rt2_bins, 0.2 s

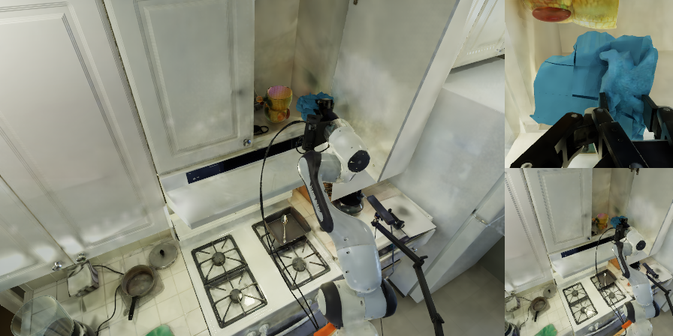R 608 -291 904, 94 -34 -2, 1 -2 100, 35. Camera -80 395 1437, 64 -37 -67, -50 -87 0

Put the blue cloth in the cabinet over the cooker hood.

0 147 119 121 127 127 128 253
